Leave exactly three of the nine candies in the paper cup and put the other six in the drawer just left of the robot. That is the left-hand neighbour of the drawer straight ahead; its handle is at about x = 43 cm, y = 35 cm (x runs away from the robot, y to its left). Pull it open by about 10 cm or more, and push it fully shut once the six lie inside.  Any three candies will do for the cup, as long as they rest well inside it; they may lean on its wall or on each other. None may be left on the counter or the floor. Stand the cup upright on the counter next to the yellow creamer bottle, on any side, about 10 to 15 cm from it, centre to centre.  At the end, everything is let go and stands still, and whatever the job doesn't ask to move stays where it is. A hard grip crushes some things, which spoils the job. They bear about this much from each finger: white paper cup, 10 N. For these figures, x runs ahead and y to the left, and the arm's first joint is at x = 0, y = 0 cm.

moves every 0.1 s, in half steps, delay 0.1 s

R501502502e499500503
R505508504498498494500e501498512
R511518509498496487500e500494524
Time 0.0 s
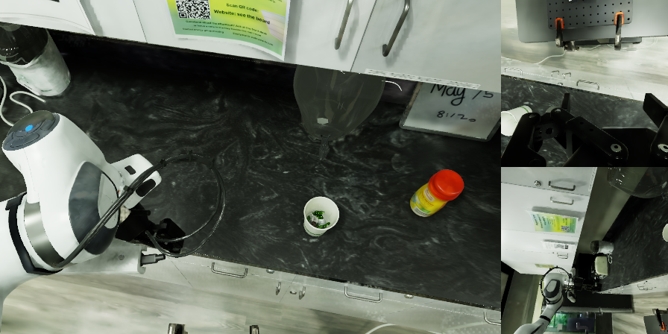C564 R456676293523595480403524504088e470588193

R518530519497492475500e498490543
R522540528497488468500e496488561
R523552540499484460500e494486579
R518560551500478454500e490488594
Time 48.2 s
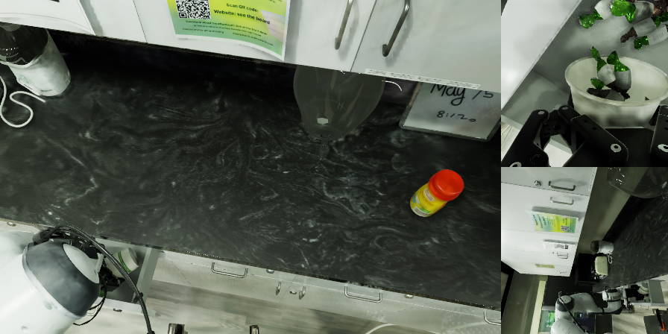C564 R403784307532595506451511586077e426623261

hold
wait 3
R499494506508500487500
R498488511515500475500
R497484517521500464500
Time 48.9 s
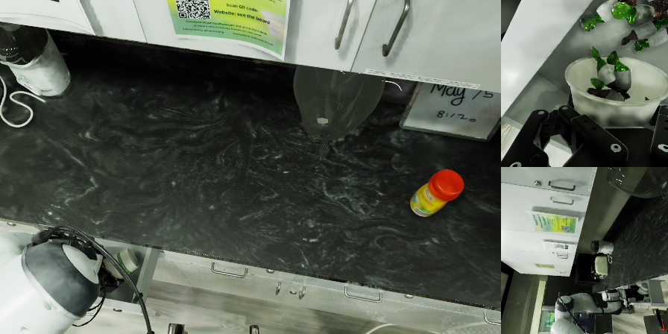C564 R403783306533594506451511586077e425622260

R491480526528500456500
R493494525518500477500
R496510522507500500500
R509520523501502509500
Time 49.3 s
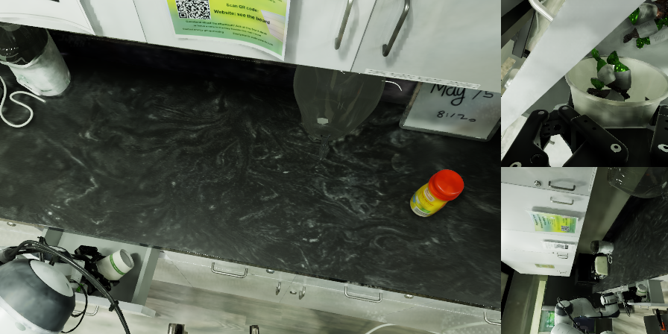C564 R401780305545589512452512587077e421623255

R516524520495502518500
R514524510488500525500
R507522500487498524500
R505512497490498517500
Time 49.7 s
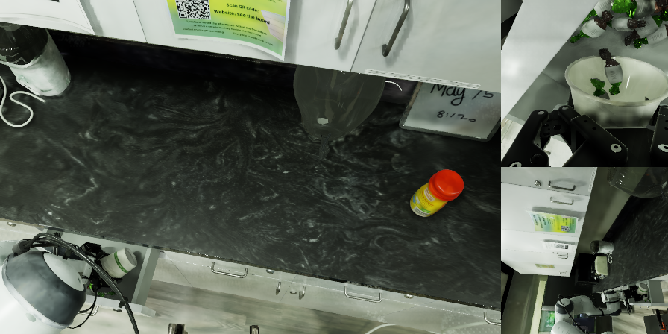C564 R403782307537592510452510587077e423623258

R501504497494500509500
R495500496
R492498496
R493500497
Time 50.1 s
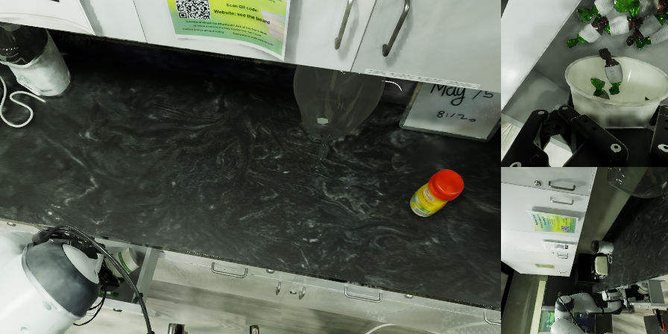C564 R404783307533594506451511587077e426622261

hold
hold
hold
hold
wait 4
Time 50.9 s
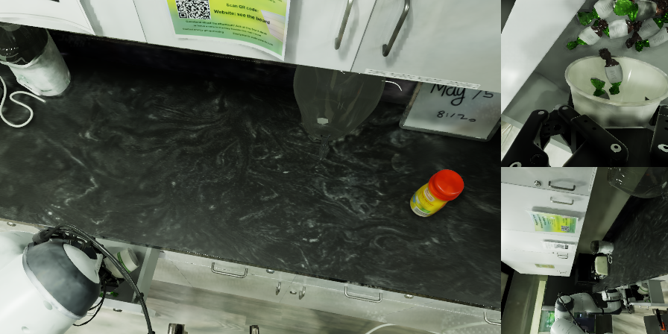C564 R403783307532595506451511587077e427622262

R501498494494500509500
R500494490491500518500
R503470483483500529500
R507442483481500535500
R507414483479500539500
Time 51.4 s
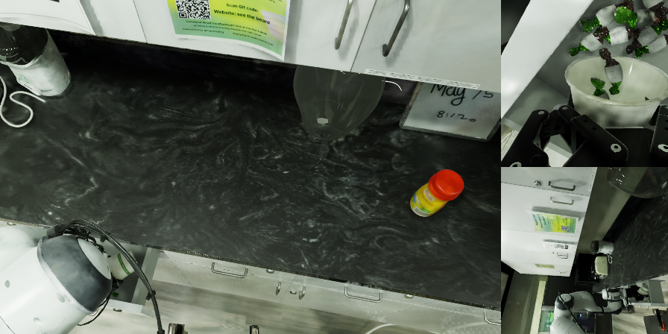C564 R402783305523597501450511586077e432620264

R509396482479500539500
R507380471479498539500
R504370461479498539500
R504360461477498540500
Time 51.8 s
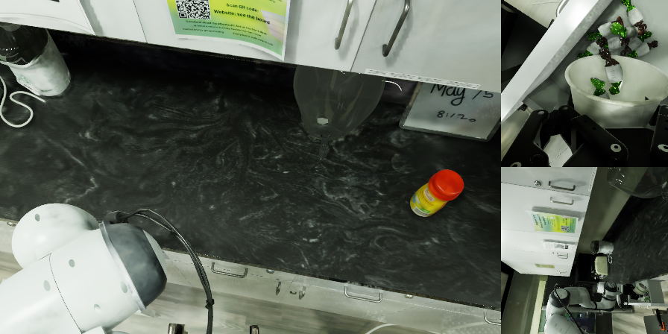C564 R401769303501599489448510585077e450611266

R509354467474498540500
R530382477477482530500
R546412485482468523500
R560440488485456517500
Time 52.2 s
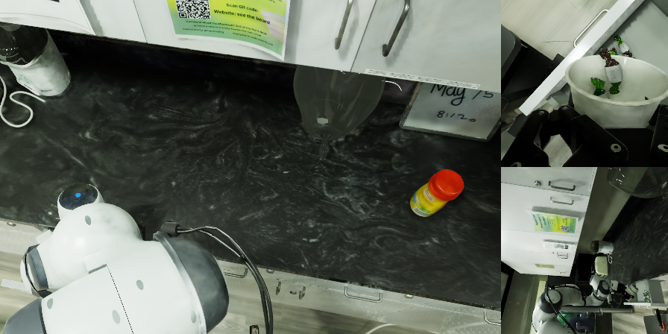C564 R402750301481596478443508582077e468601260

R564452487484452516500
R572456489484450516500
R580456496483452514500
R559462501485464510500
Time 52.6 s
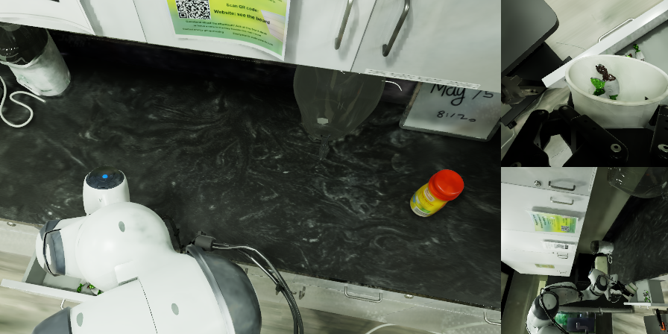C564 R413744299479592467424507565077e476598256

R559462505487468509500
R564464504486466507500
R563466503487468506500
R576466508486466505500
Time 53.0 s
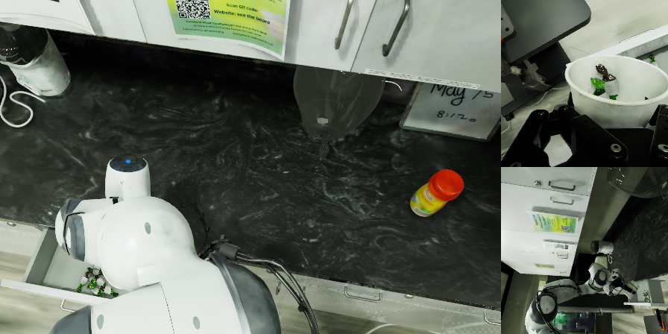C564 R423741298480588458414505551077e480597255

R585466510486466505500
R590468511485466503500
R597470513485466503500
R601472513486466500500
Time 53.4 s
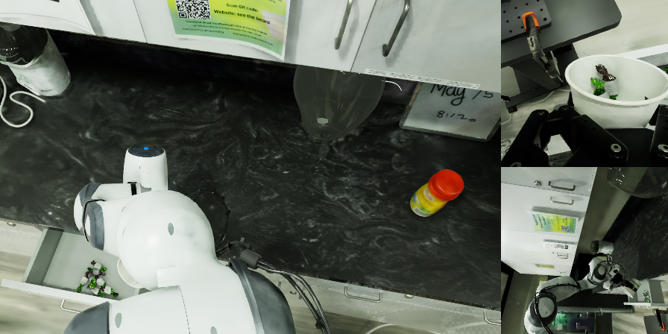C564 R435737298484585450407503535077e484597254

R602474514484466501500
R577480512488474501500
R576482515487476499500
R582484513487474499500
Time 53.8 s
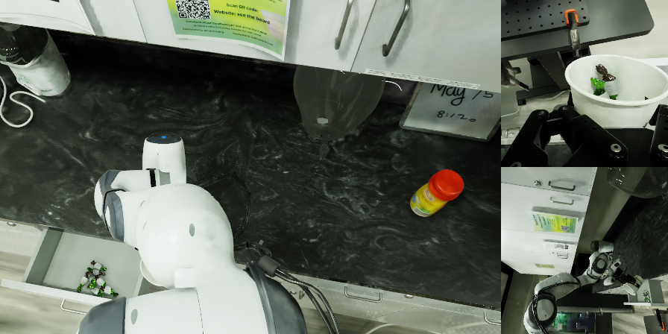C564 R449734298491582443402503520077e486597254

R593484515484472499500
R577488517487478499500
R581490519486478500500
R587490517484476499500
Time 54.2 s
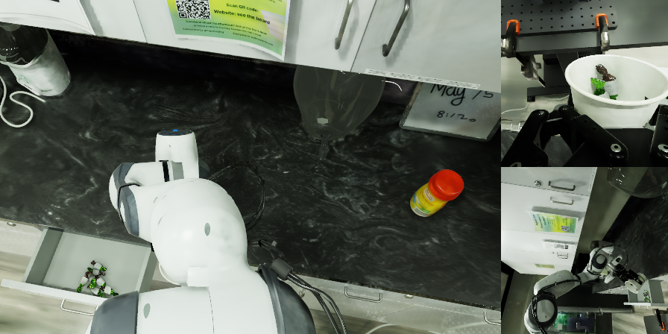C564 R460732298498579439400503508077e489598254

R597490518484474499500
R579492519486480497500
R581492519486480497500
R589492519486478497500
